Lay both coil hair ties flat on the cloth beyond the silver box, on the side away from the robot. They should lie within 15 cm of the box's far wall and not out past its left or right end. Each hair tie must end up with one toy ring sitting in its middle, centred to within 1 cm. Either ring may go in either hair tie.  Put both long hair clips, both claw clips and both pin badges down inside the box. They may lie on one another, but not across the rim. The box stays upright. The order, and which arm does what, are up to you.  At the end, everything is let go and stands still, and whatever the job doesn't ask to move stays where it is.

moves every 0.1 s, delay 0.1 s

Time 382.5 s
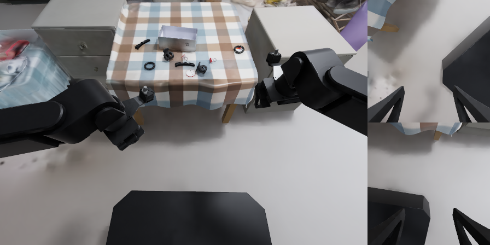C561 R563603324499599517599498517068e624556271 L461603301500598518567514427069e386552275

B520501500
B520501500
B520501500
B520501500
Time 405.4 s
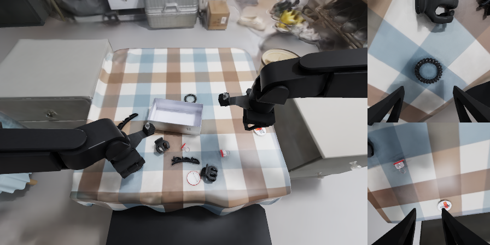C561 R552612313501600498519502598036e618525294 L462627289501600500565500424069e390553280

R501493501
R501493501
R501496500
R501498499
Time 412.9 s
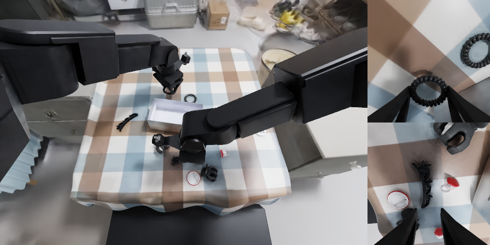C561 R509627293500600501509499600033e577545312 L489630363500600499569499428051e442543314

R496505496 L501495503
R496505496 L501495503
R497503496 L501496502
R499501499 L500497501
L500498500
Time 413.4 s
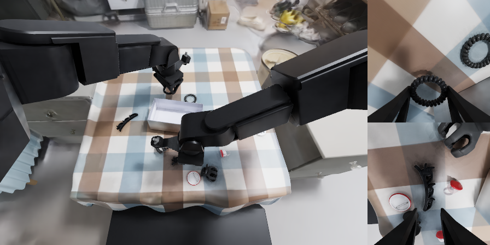C561 R508628292500600500509500600033e576546312 L489630363500600499569499427051e442543314

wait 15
L500506502
L499513504501499500490
R505503499500503500504 L498517503
R510507498499506500500 L499517499
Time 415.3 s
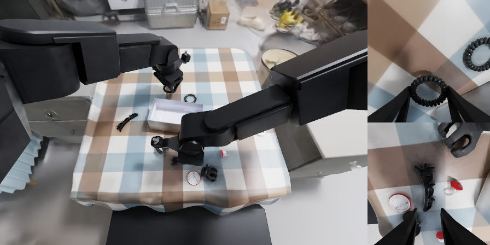C561 R508628292500600500509500600033e576547311 L489631366501600502569501427051e442543315

R511512496499508500500 L501517495
R511515498499509499500e514519490 L501514495
R508514499499505499500e510517491 L500510497
R505513500499504500500 L500509497
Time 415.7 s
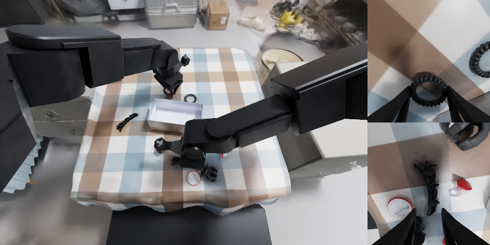C561 R510633290500600499516501599036e578551309 L489634366500600502569501428051e444545314

R504508506 L501508496
R504507504 L502507496
R504506502 L502507495498500500514
R503505502 L502506496499500500511
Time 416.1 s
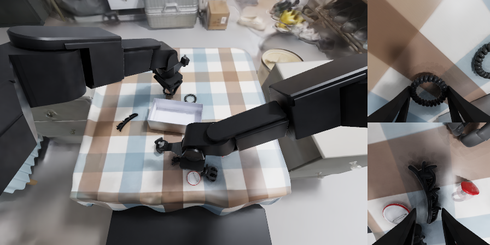C561 R510637291500600499519501598036e578555308 L488635366500600502569501428051e445546314

R503504502e506506496 L502506496499500500509
R503503502e506506496 L502505496
R503502501 L501502498
R504500503
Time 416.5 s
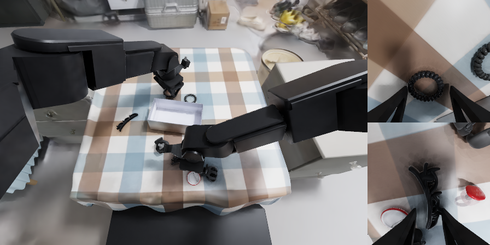C561 R510638291500600499518501598036e578557307 L489637365500600501569500428060e445547314

R504500503500501500463 L499497500
R504500503500501500463 L499495500
R505500503500502499477 L499490500
R505500503500502499480 L499485501
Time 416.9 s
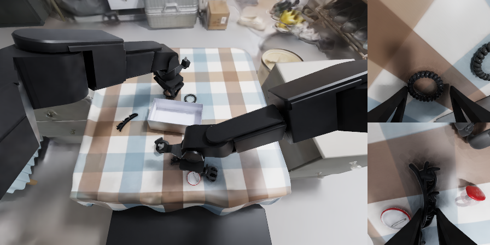C561 R510638291500600499517501598021e579557307 L489637364500600500569500428060e445546314

R504500502500501500480 L498477498
R503500501500501500480 L491466500
R502500500 L484460498501499499477
R502499500 L483459494501499498477
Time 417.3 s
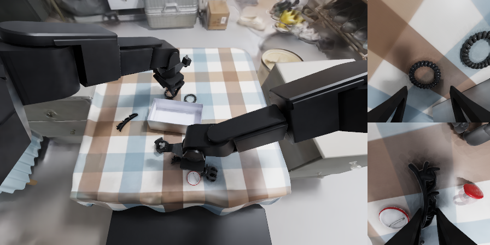C561 R510638291499600499518501598021e579557307 L488630362498600499569501427055e441543314

L487464491501500498488e466483493
R501493503 L483471486
R500487505 L478476482501499498500
R499481507 L471477478
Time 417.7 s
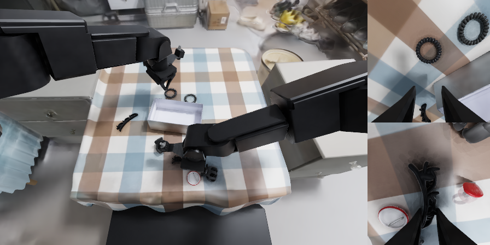C561 R511638291500600499519501598021e580557307 L482620357499600499570500429036e429538312

R496483506 L480482488
R494476509 L482487487501500499500
R495472510502500501490 L479491482501499499500
R495466514503500501490 L470492476
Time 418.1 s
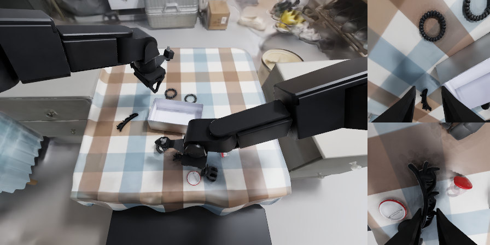C561 R512634293501600499520501598021e581555307 L474617351499600499571500429036e418535308

R495474510 L473494485
R494472511503499502490e496473509 L477495484501498499500e477489487
R495467513503500501490e495467511 L477496480e476489484
R494459521506499500490 L468496472
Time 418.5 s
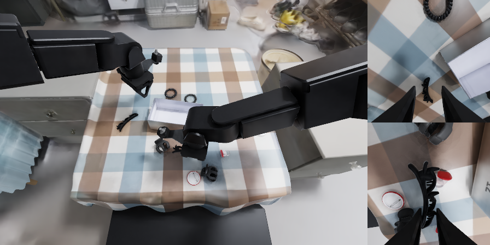C561 R512626297501600500523500597021e582549309 L465616344500600500572500431036e408533303

R494472511503499501490 L474494484
R492474513502499502490 L479500485501498500500
R493471520503499500490e494466508 L481506483
R492465531506500500490e492458509 L476509478
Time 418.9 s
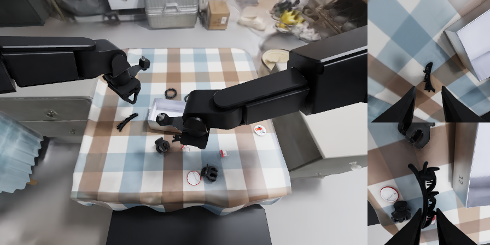C561 R512617302502600502525498597021e582540311 L457616339501600501573500432036e400532297

R493473538507500500490 L476515481499498501500
R492486536504501500490 L484516487
R493491537504502500490 L492514492
R491493540505502500490e486482505 L492511495
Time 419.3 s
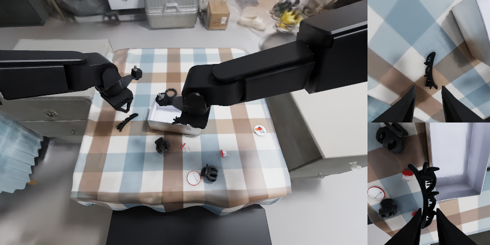C561 R512611315504600507526493596021e581531313 L451622333501600501574500433036e396533293

R491496538504501500490e484484505 L493509497
R493499533505501498490 L493507500
R496499519503501499490 L494504500
R495501512 L495503500
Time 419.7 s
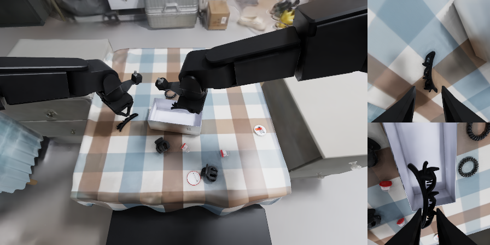C561 R511612327504599510529489595021e578528314 L450625332501600501574500433036e396535293

R494504510502499500490 L496503500
R495506511 L495504500
R494504507 L496503500
R494505502 L497501500
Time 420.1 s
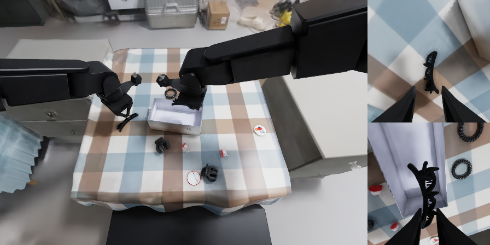C561 R511613332504599512531488594021e577528314 L449627332500600501574500433036e396536293

R494507498
R494508496
R494505496
R493504498
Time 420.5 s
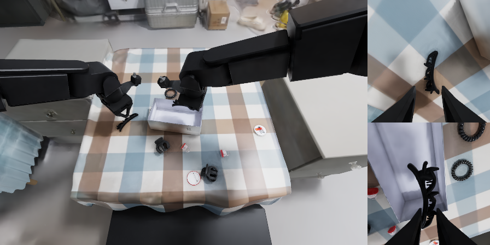C561 R511616332504599512531488594021e576530315 L449627332500600501574500433036e396536293

R493505498
R494505497
R494502496
R493499497
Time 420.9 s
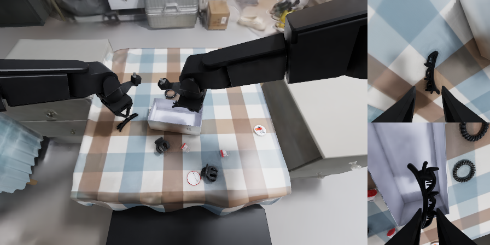C561 R511618332504599512531488594021e576531315 L449627332500600501574500433036e396536293

R493498498
R493498498
R494498498
R495498498
R498499499
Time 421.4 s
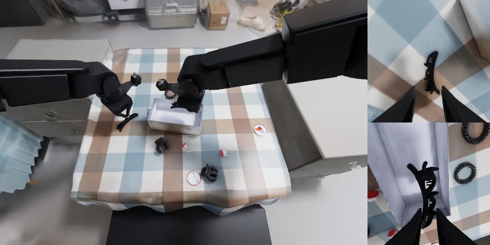C561 R510618332504599512530488595021e575531315 L449627332500600501574500433036e396536293

hold
R499498500
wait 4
R500506500 L500506499
R499514500 L500513498
R500523500 L498518497499499500500
R501530499500501499490 L500518497
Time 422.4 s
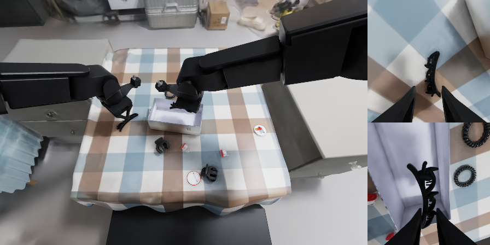C561 R509620332503599513529486595021e574532315 L448630332500600501575500434036e397537293

R502529500 L503514500
R502524500e497522496 L504512500
R502519501e500519496 L503509501
R501517499 L502508501
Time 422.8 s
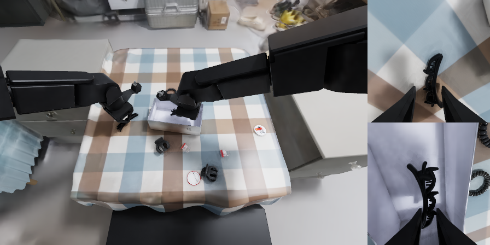C561 R509630332504599514528485595020e571539314 L448636331501600501575500434036e398540293

R501510501 L503506501
R500507502 L504505501
R500505500499500500514 L504504501
R501504499499501500511 L504503501
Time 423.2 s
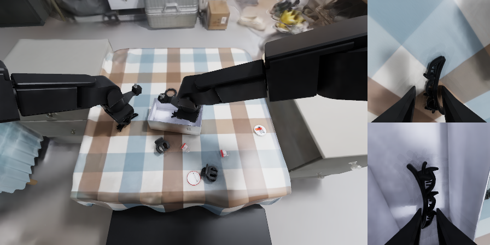C561 R509634332504599514528486595021e571542314 L447638331500600501575500434036e399542293

R501502499500501500510 L503502501
R500502498 L503501501
R500502498 L503501501499500500463
R500502498 L503501501499500500463
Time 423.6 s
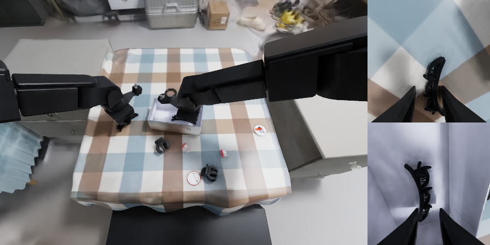C561 R509634332504599513528486595030e571542313 L447638331500600501575500434030e399542294

R500501498 L504502500500500500477
L505501499500501500481
L505501498499501499481
L506501498499501499481
R502490498 L505501499
R504479496 L505501499
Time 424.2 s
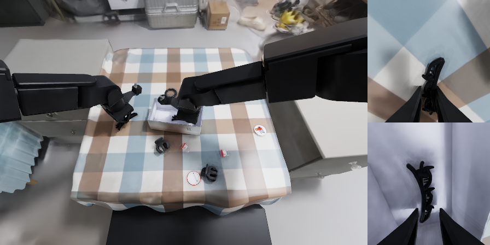C561 R509634332504599513528486595030e571542313 L447638332500600501575501434019e399542294

R506465491499498501514e521484500 L505501499
R510453492500496501514e528476500 L505501499
R518453486499493502508 L504501499
R523458475498489502500 L504501499
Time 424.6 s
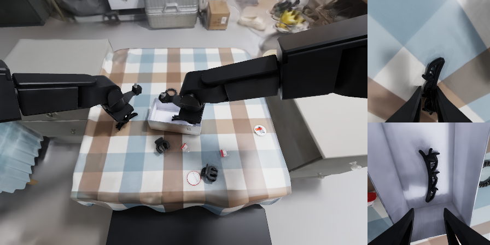C561 R512625327505599511526488596042e578539313 L447638332500600501575501434019e399542294

R530472465497488502500 L507491499
R533482460496488501500 L509480500
R535492458496488500500 L514465501501505499490
R535496459496488500500 L517453504503510499490e491481497
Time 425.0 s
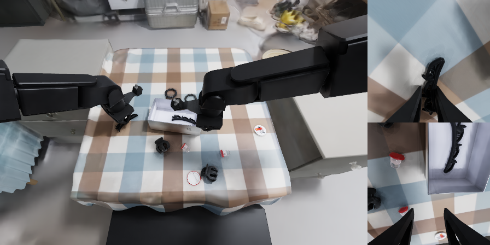C561 R523617314502600506512494599043e592532309 L448637330499600498574500433019e399541294

R532503464496489501500 L522449507504518499490e495478500
R528509470497490501500 L525453506505524498490
R520515479497493500500e519514488 L534461508506527500490
R513519485497495499500e513520489 L543470508506528500490
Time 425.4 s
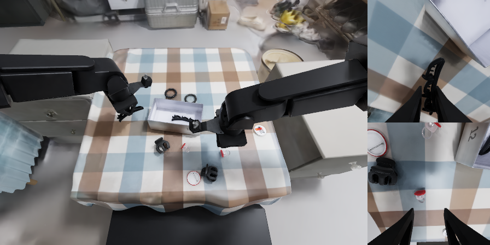C561 R534620301500600502496498600043e601532305 L456621331499600503554503416019e399535296

R505518490 L553484504505530500490
R503513501 L554490504504530501490
R502508506 L550493505504528501490
R502508503 L547494509505526501490e535501521
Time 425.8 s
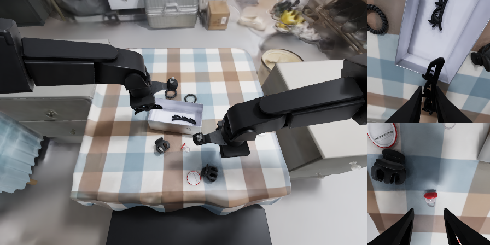C561 R536626297500600499493501600043e604539303 L475617332501600508515508401019e409532304

R502505502e505509495 L537494510504521501490e528501515
R502502502e506508494 L531494509503516500490
L517499508503508500490
R503498504 L507504505
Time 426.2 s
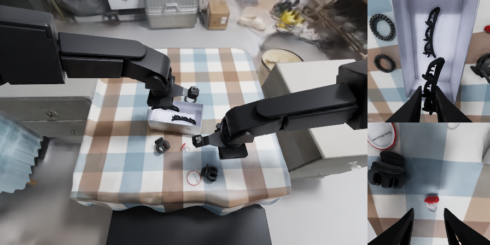C561 R535628296500600499492501600043e604542302 L489617333502599512486512402019e420533310

R503498505 L500505504
R503498504 L499506502
R503498504 L501504500
R502498503
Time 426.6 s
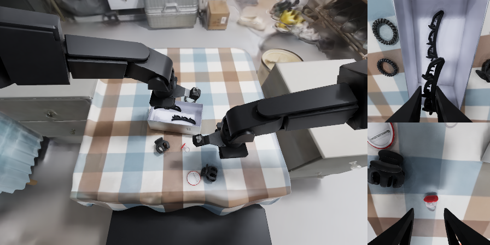C561 R535628297500600499493501600043e604542301 L489619334502599513485514402019e422534310

R501498502 L503498501
R500498502 L502498501
L502497501
L502497501
L501498501
L501498501
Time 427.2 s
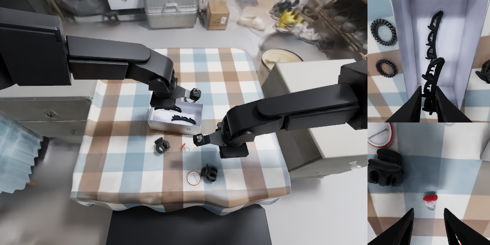C561 R536628297500600499493501600043e605542301 L490619334502599513485514402019e422534310

L500498501
L500498501
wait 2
L500509503
L501519506
L499528504
L498533498
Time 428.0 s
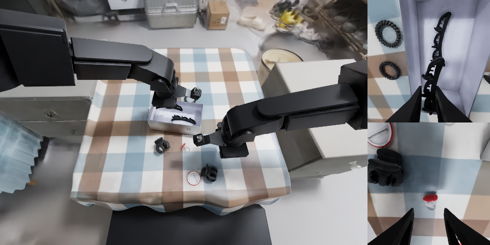C561 R536628297500600499493501600043e605542301 L491622337504599515485516402019e424536311

L497526497
L497519498
L498511499
L498508498
